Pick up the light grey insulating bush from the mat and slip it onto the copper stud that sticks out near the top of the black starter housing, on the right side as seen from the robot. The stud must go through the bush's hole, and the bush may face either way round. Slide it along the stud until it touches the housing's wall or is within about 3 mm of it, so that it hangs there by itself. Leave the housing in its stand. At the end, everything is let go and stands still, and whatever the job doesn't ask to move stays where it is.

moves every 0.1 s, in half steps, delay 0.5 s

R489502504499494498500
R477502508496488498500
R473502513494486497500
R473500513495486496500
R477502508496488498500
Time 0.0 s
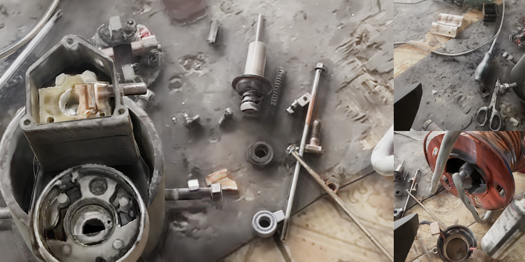C570 R561680289510565575599499488087 L420681307513566574599499484085

R478502510496488498495
R475502512495486496495
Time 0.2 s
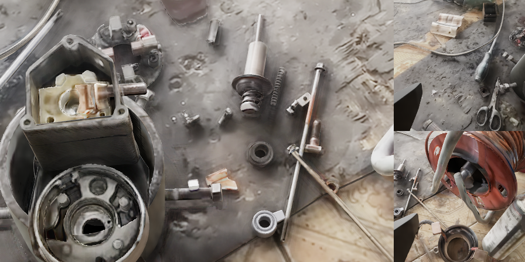C570 R560680289508565575600499490087 L420681307513566574599499484085

R473504513495484496500
R472502511497486495500
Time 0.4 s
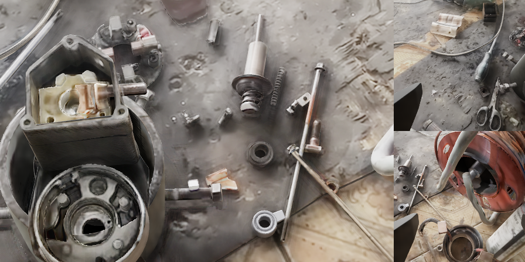C570 R557681290505567574600498495087 L420681307513566574599499484085

R476502511497488495500
R476502511495486496500
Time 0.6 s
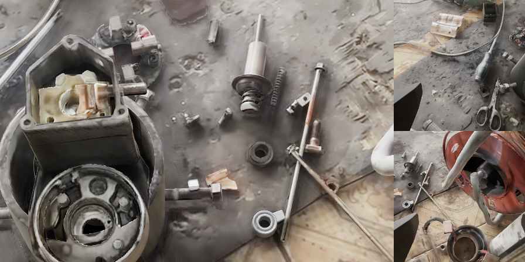C570 R554681291502568573600497500084 L420681307513566574599499484085

R476504511495486496500
R473504513495486496500
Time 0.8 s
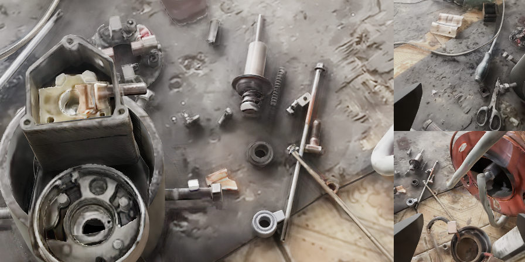C570 R552681293500569572600495505080 L420681307513566574599499484085

R473506513495486496500
R479504512495486496500
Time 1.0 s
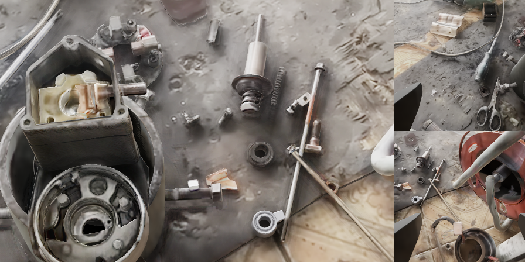C570 R549682294497570571599494510081 L420681307513566574599499484085

R479506512497486495495
R477506513497486495495
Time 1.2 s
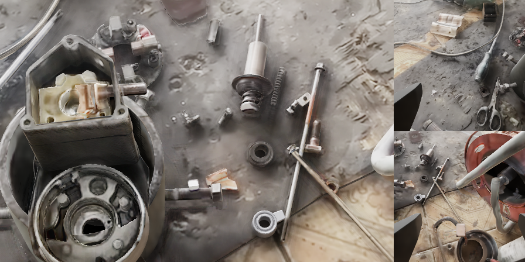C570 R547682295495572570599493515081 L420681307513566574599499484085

R474508515495486496500
R474506515495486496500
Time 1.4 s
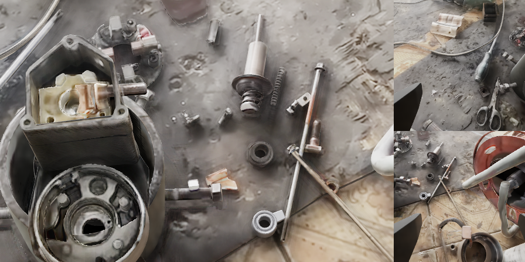C570 R544683296492573568598492520081 L420681307513566574599499484085

R479506512496488498500
R479506512496486498500
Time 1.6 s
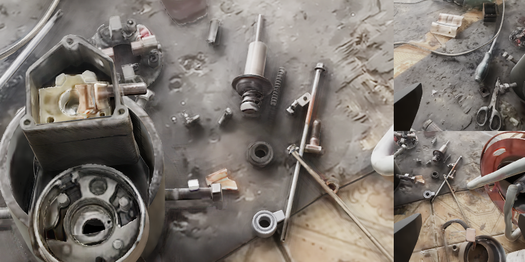C570 R542684297490574567597491524081 L420681307513566574599499484085

R480510514495486496500
R478510515496486493500
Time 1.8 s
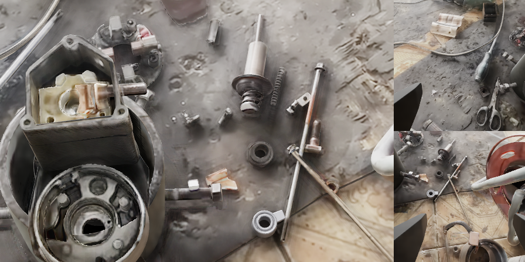C570 R539685299488575565595490530074 L420681307513566574599499484085

R478510515497486495500
R482508513496488498500
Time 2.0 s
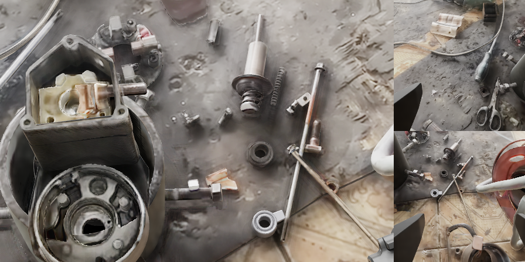C570 R537685300486577563593489534076 L420681307513566574599499484085

R482510513495488496493
R481514515495486496493
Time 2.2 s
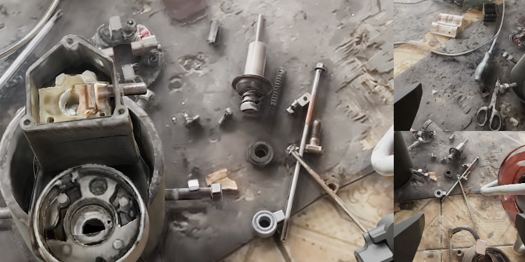C570 R535686302484578561591489539076 L420681307513566574599499484085

R479514516495484496500
R481514515495484496500
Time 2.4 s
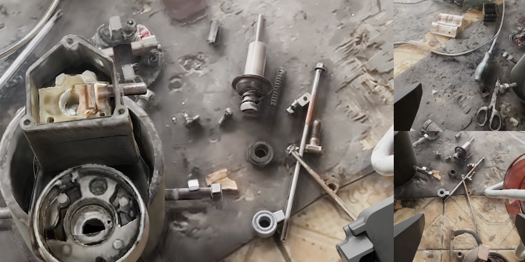C570 R533688303482579559589488544076 L420681307513566574599499484085

R484510512497488495500
R485512513497488495500
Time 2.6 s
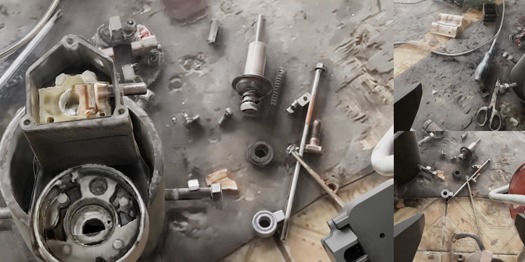C570 R531689304480580557587488548073 L420681307513566574599499484085

R485516513495486496500
R486518515495486496500
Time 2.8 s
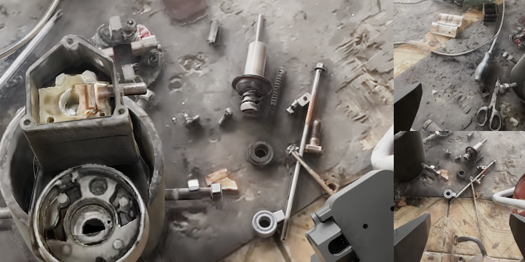C570 R529690306479581554584487552068 L420681307513566574599499484085

R483518514495484496500
R485516513496488498500
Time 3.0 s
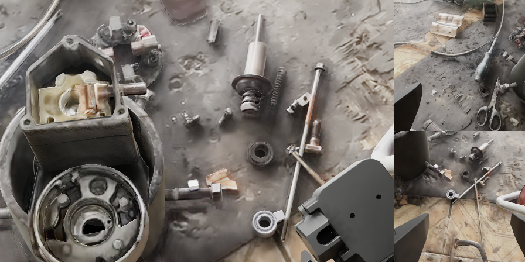C570 R527692307477583551581487557068 L420681307513566574599499484085

R486516512496488498492
R487518514496486498492
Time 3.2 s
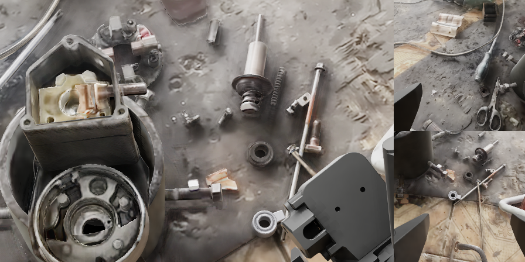C570 R526693308477583550579487559068 L420681307513566574599499484085

R487522514495486496500
R489522513495486496500
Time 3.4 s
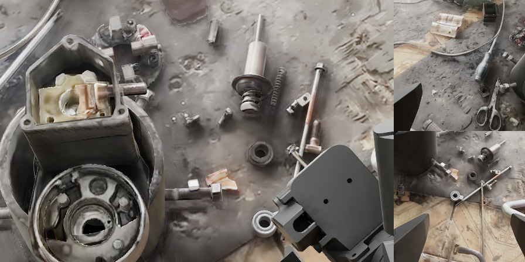C570 R524695310475585546575487565068 L420681307513566574599499484085

R489518513496486498500
R489520513496486498496
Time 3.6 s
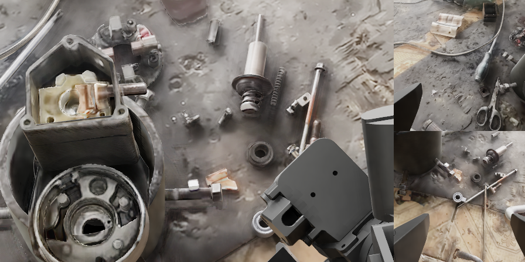C570 R522697311473586544572487568066 L420681307513566574599499484085

R491522512496486498500
R494524513496486498500
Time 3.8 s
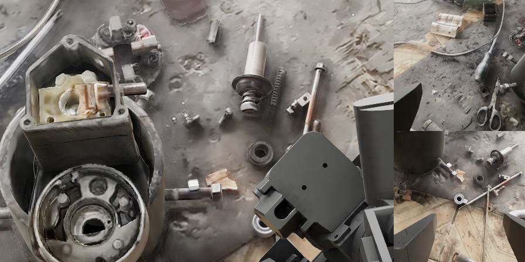C570 R521699313472587541568488572059 L420681307513566574599499484085

R493524511496486498505
R493524511496486498500
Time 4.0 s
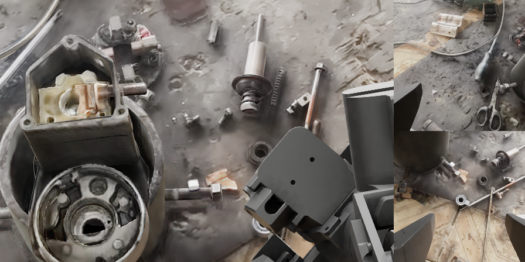C570 R520702314471588538564488576059 L420681307513566574599499484085

R493524511495486499496
R495524512495486499500
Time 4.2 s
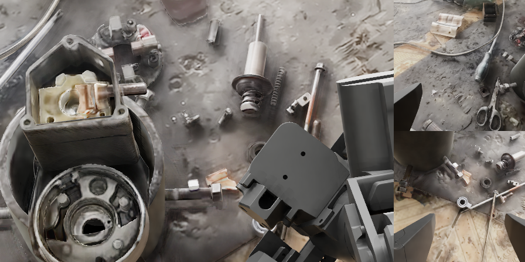C570 R519704315470589535561489579054 L420681307513566574599499484085

R496528509495486499500
R496528509497488499500
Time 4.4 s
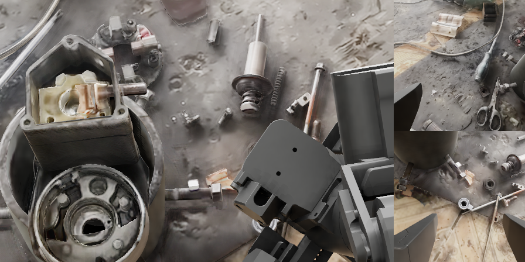C570 R518707316469589532557490582055 L420681307513566574599499484085

R494526510497488499500
R498518508497490499500
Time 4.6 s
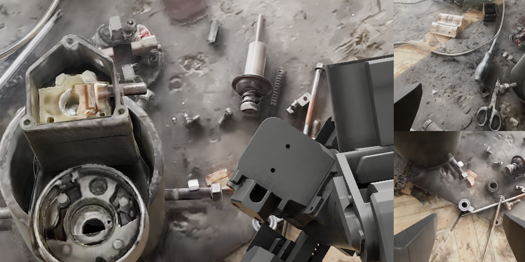C570 R517709317468590530554491584055 L420681307513566574599499484085

R499520507497490499495
R499524505497488499495
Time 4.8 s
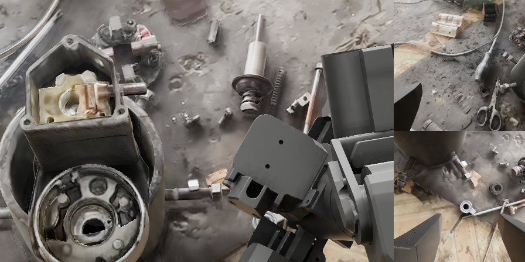C570 R517712318467591526548493587049 L420681307513566574599499484085

R499526505496488500500
R499526505496488500500
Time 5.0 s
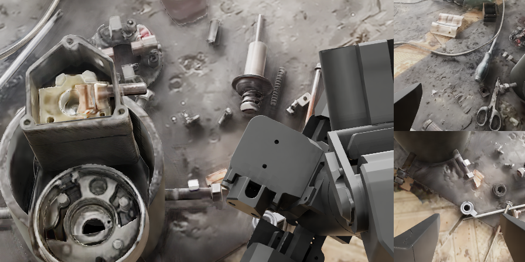C570 R516715319466591523544494589050 L420681307513566574599499484085

R499524505497490499500
R500522504498492501500
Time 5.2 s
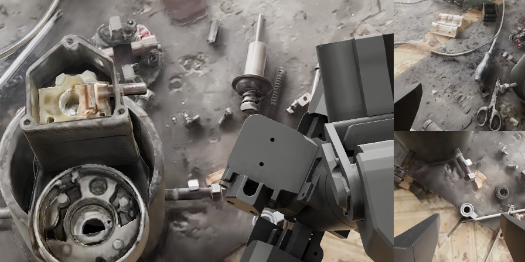C570 R516717320465591521541495591049 L420681307513566574599499484085

R500516504498492501500
R500512504498494501494
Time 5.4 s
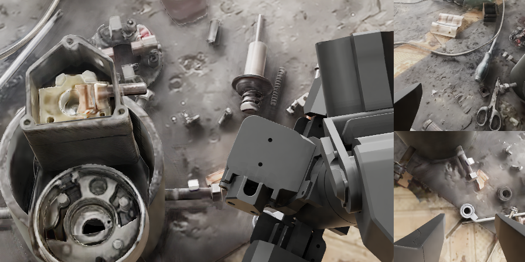C570 R516720320464592518537496593044 L420681307513566574599499484085

R499512503498494501494
R500514500498494501500
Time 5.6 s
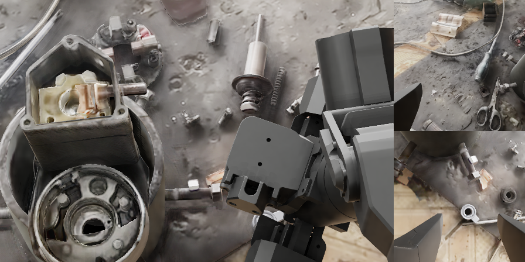C570 R515722321464592515534498594046 L420681307513566574599499484085

R500514500500494500500
R499512503500494500500
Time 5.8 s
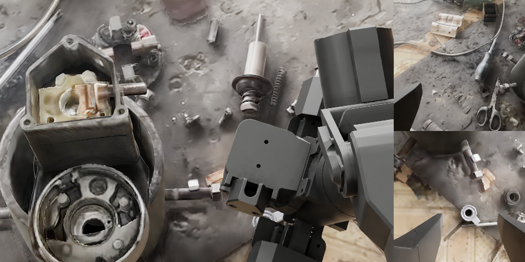C570 R515725321463592513531499595046 L420681307513566574599499484085

R501510502
R501510502498496501500
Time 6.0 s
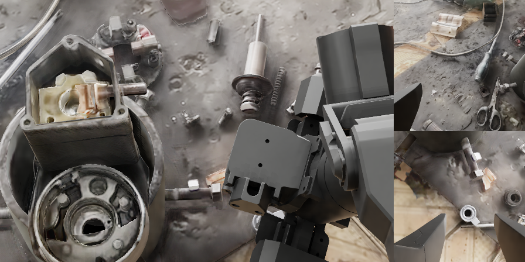C570 R515726321462592512529499596038 L420681307513566574599499484085

R500508500
R501508502500496500500
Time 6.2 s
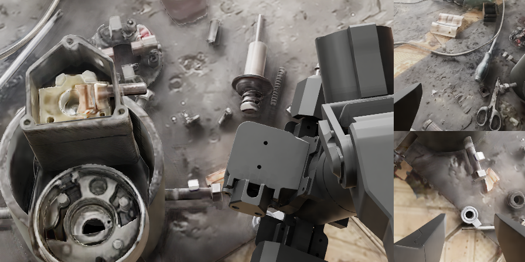C570 R515727321462592510527500596040 L420681307513566574599499484085

R500506500500496500500
R501508502500496500500
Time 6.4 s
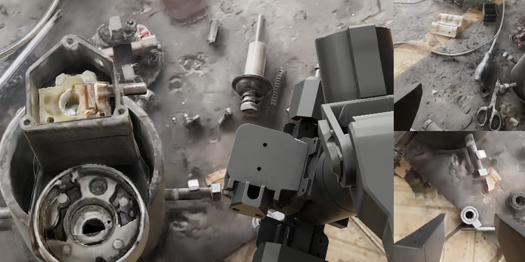C570 R515729321461592509525500597040 L420681307513566574599499484085

R501508502498496501500
R500508500
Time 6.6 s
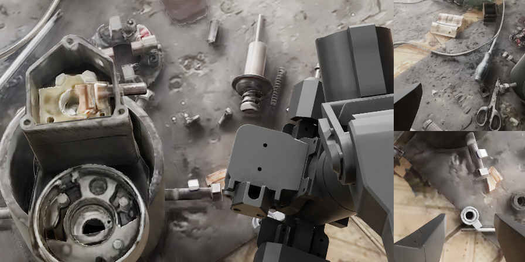C570 R515730321461592509524501597040 L420681307513566574599499484085

R499508503500496500500
R498510501
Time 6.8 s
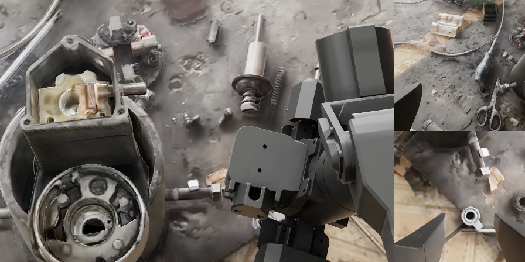C570 R515731321461592508523502597040 L420681307513566574599499484085

R501508502500496500500
R501506502
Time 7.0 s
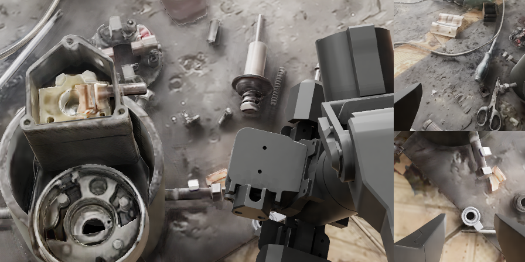C570 R515732321460592507521502598040 L420681307513566574599499484085

hold
hold
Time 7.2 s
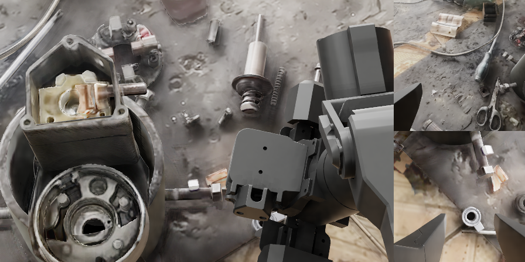C570 R515733321460592506520503598040 L420681307513566574599499484085

hold
hold
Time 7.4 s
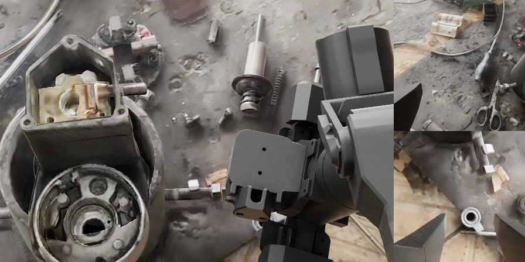C570 R515734321460592505519503598040 L420681307513566574599499484085

R501510502
R502522503
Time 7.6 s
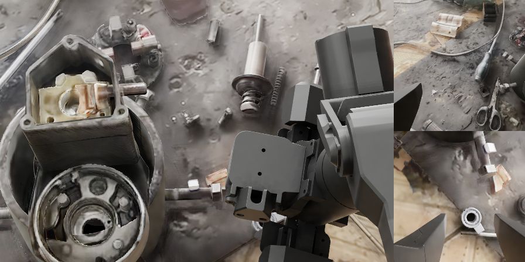C570 R515734321460592505518503598040 L420681307513566574599499484085

R501530502
R501524502
R501522502
R499522503
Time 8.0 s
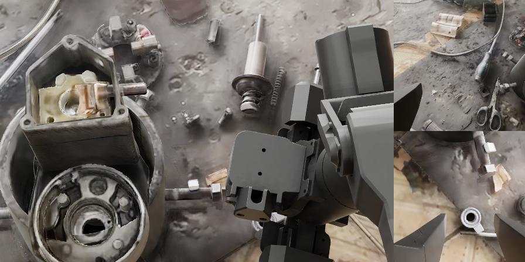C570 R515734321460592505518503598040 L420681307513566574599499484085

R501524502
R501522502
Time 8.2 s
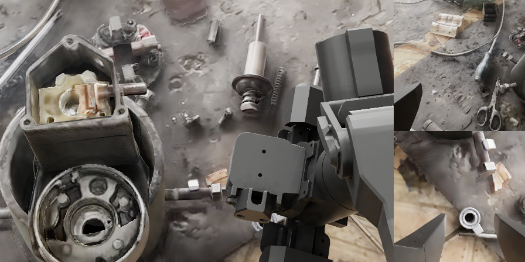C570 R515737322460591505518503598040 L420681307513566574599499484085

R501520502
R498518501
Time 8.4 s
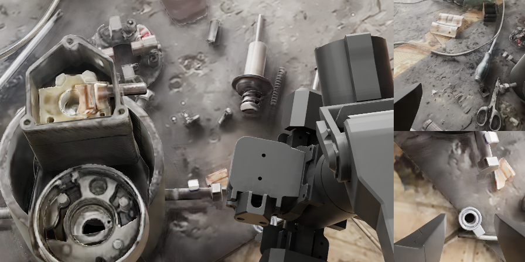C570 R516739322460591505518503598040 L420681307513566574599499484085

R497516499
R497508499
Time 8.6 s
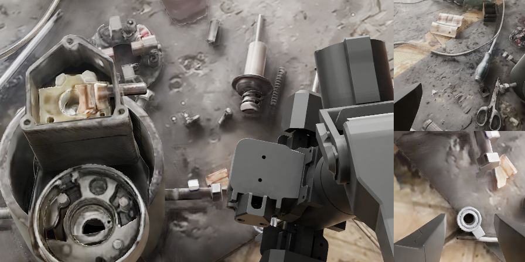C570 R516741322460591505518503598040 L420681307513566574599499484085

R499508498
R497510499
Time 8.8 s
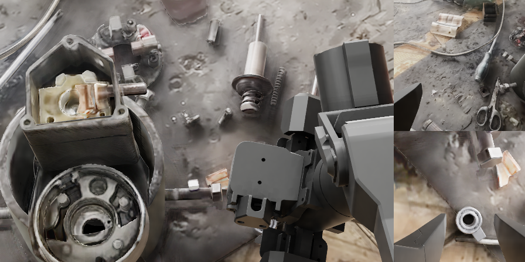C570 R516743322460591505518503598040 L420681307513566574599499484085

R497506499498498501478
R500504500498500501479
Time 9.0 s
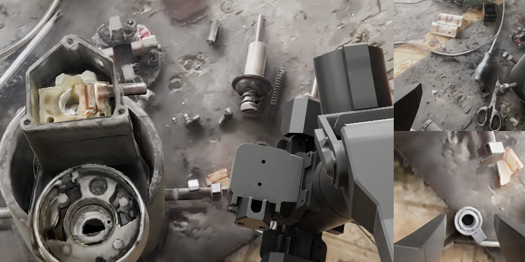C570 R516745322460591505518503598040 L420681307513566574599499484085

R499504498498500501491
R501504497
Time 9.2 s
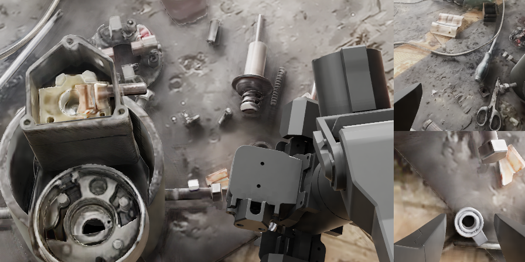C570 R516746322460591505518503598040 L420681307513566574599499484085

R501504497
R501504497
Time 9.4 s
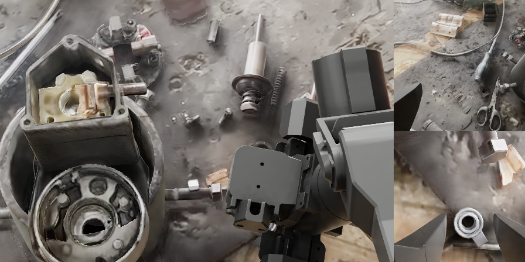C570 R516746323460591506518502598033 L420681307513566574599499484085

R497502495499510498507
R493500495499518498500
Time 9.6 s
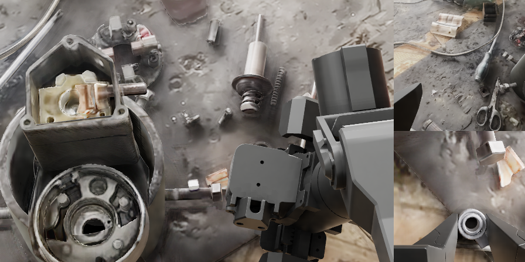C570 R515746323459591505518502598021 L420681307513566574599499484085

R491500496500522500500
R494498497500518500500
R491498496498522501500
R491500496500528500500
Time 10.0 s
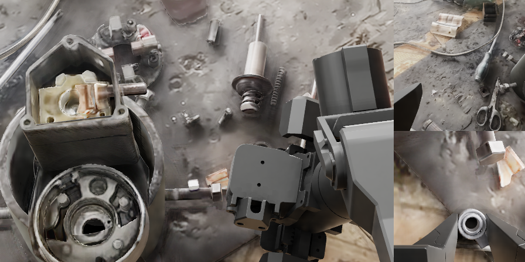C570 R515746323459591506518502598021 L420681307513566574599499484085

R494500497500528500500
R492500498500530500500
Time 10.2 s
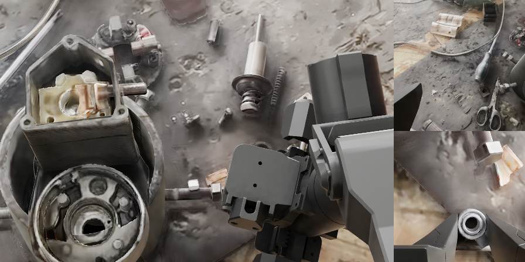C570 R515746323461592509526502597021 L420681307513566574599499484085

R493498499500536500500
R494500497500542500500
